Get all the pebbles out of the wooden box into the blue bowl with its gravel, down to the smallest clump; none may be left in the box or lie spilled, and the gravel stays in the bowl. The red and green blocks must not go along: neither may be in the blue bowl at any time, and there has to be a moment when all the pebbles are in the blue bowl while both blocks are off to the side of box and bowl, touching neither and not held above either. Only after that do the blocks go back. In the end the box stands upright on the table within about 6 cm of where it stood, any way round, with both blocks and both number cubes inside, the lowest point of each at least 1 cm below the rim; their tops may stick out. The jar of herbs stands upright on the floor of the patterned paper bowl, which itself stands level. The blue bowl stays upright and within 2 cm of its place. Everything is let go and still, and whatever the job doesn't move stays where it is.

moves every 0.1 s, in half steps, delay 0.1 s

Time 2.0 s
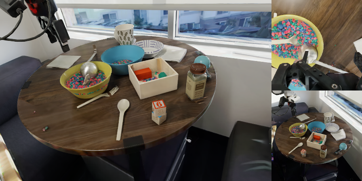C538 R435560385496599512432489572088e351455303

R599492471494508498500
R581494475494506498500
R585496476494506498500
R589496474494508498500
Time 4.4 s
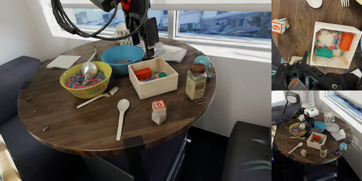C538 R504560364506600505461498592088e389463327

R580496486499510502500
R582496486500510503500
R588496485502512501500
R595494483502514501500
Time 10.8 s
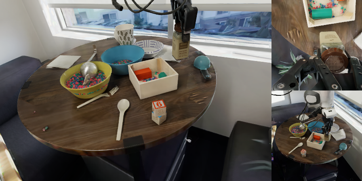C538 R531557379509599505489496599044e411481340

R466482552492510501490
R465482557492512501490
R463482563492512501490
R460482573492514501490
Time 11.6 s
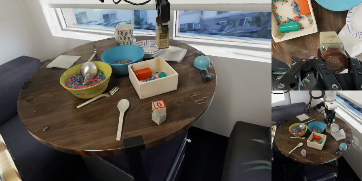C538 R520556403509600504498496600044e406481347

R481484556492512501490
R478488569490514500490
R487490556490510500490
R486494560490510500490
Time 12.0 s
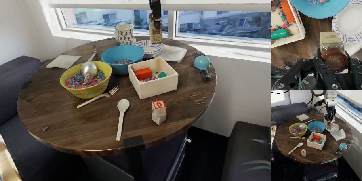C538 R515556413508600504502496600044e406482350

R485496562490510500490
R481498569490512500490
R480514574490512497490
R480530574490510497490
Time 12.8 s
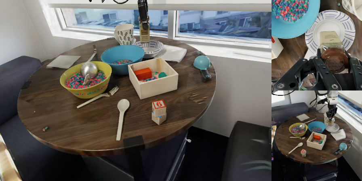C538 R506565432506600502508498600044e406490359

R514532514494504495490
R514526508494502495490
R513520506495502493490
R513518506495502493490
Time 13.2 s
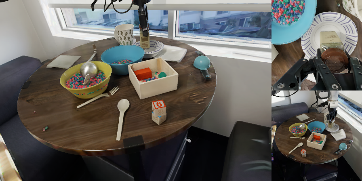C538 R506572434506600501509498600044e407493361

R510516503495502493490
R509516502495502496490
R507512501495502496490
R507512501495502496490
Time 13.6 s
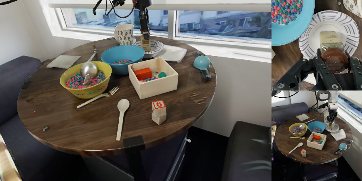C538 R507575434507600501508498600044e407494361

R507512501495502496490
R506510499495502496490
R506506499495502496490
R506500499495502496490
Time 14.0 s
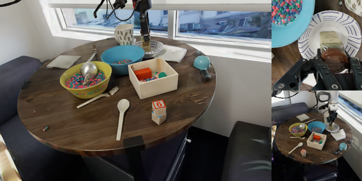C538 R507577434507600501508498600044e407495362

R506496499495502496490
R506494499497502495490
R506494499497502495490
R506494499
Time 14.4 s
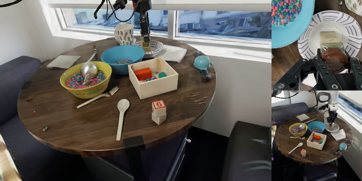C538 R507577434507600501509499600044e407495362

R504496498
R504496498
R504496498
R504496498
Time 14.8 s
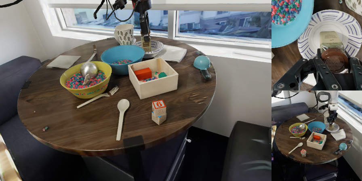C538 R507577434509600499509500600044e407495362

R503496500
R503496500
hold
hold
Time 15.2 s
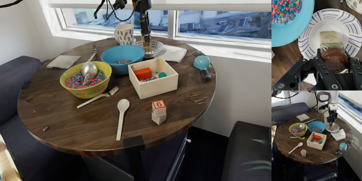C538 R508577434509600499509500600044e407495362

hold
hold
hold
R498502499499500502525
R498500499499500502525
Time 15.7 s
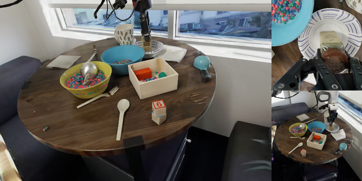C538 R508577434509600499509500600044e407495362

R498500499499500502525
R498502499499500502518
R496492499499500502509
R494482498
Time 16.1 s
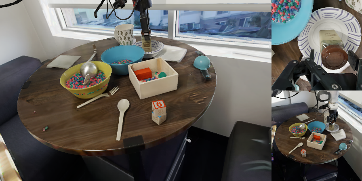C538 R508576434509600500509500600068e407495362

R491450498
R490422497
R487410484499508504500
R484410472499516504500
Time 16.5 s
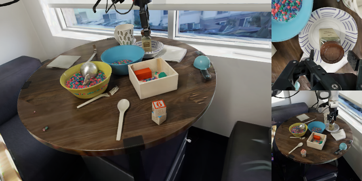C538 R508568435509600499510500600068e407494362

R484440449498530506500
R485474432498538509500
R485502419497546510500
R480520413499550512500
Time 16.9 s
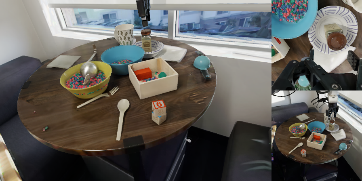C538 R508560427508600496526502596068e406490359

R475526409500552513500
R469524410502554514500
R467522413502554514500
R464520416504554514500
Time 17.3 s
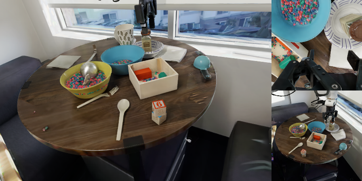C538 R509564415504600491548506588068e405488357

R463520417506554515500
R463520417506554515500
R463520417506556515500
R463522417506556515500
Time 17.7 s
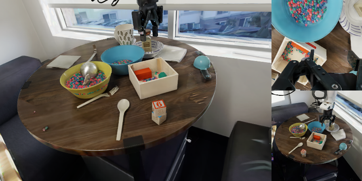C538 R508567401498599489572510569068e404484354

R464520423507554513500
R465518432507548513500
R465514444509542512500
R465512457509534512500
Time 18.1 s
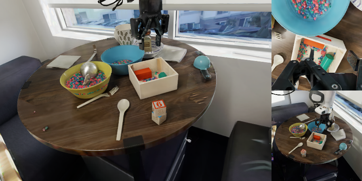C538 R508570389492599489586513549068e404482351

R468510467510530510500
R469508475508524509500
R469506481509520507500
R471504485509518507500
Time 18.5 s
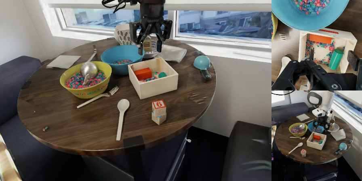C538 R507572383489599489591515538068e404481349

R472504491509514507500
R475502490509514507500
R473504489509514507500
R475504490511514506500
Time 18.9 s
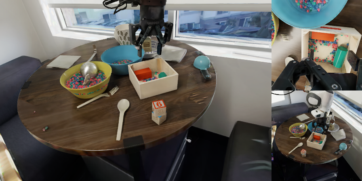C538 R506572381487599490593515533068e404480349

R474502495511510506500
R474500500511508506500
R476498504511506506500
R478500505511504506500
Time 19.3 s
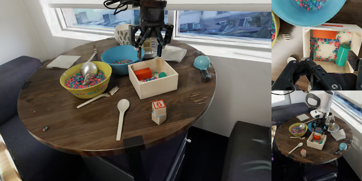C538 R506572380487599490594516530068e404480348

R478500505511504506500
R482500504509502505500
R485498503508500503500
R492498504
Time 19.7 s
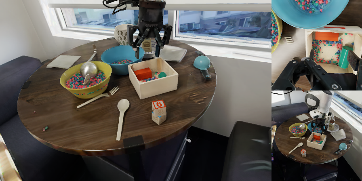C538 R504572380484599494594517528068e403479347

R496500505
R502502504
R504504501
R507504501
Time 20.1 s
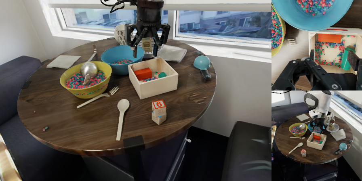C538 R502572380483598495594517529068e403477346

R508504499
R508504499
R507504501
R507504501
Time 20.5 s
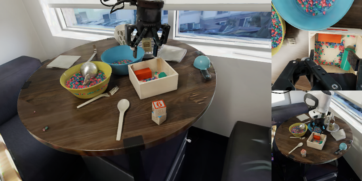C538 R503572380484599495594517530068e403478346

R504504501
R504504501
R503504500
R503504500
R502514501
R500522503
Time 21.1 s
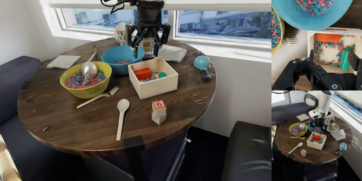C538 R503572380484599495594517530068e403478347

R495546506
R494562508
R492554507
R490550503
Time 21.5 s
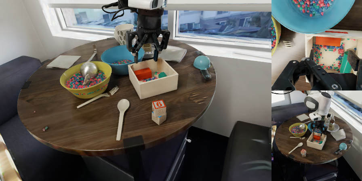C538 R503578381484599495594517530068e404479347

R489542501
R489536501
R489524501
R490520503
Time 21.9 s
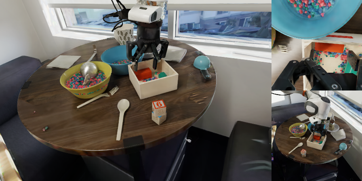C538 R501586381484599495594517530068e405480349

R492518501
R493518502
R493518502
R493514502
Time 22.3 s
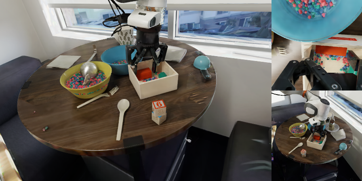C538 R501589381484599495594517530068e405481349

R493514502
R495516503
R495512503
R496508502
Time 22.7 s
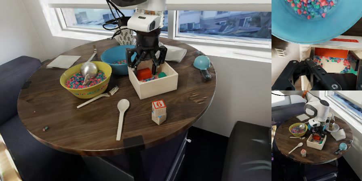C538 R500591381484599495594517530068e405481349

R496502502
R496500502
R498498503
R498498503
R496498502
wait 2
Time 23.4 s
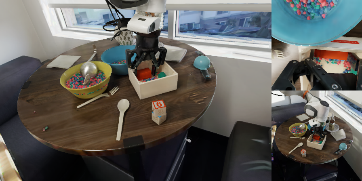C538 R500592381484599495594517530068e405481349

hold
hold
hold
hold
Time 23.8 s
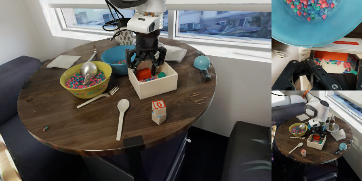C538 R500592381484599495594517530068e405481350

hold
hold
hold
hold
R500498500500500500460
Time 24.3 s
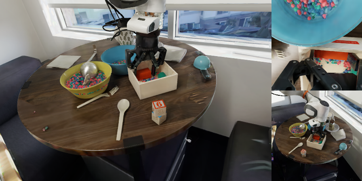C538 R500592381484599495594517530068e405481350

R500498500500500500460
R500498500500500500460
R499498502500500500460
R503494500500500500460
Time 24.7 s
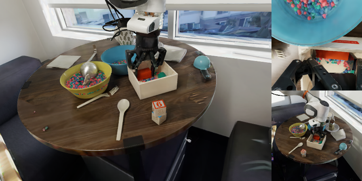C538 R500592381484599495594517530061e405481350

R506488499500500500460
R512464497
R519438495
R524404489
